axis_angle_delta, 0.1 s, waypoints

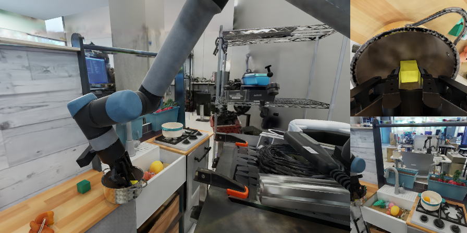R 599 69 35, -27 -27 -92, 46 -88 12, 28. Camera 260 453 373, 41 -88 -23, -91 -42 0

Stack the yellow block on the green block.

position: 2.6 2.1 6.1; rotation: 0.00 -0.90 0.43 0.4; gripper: 0.0
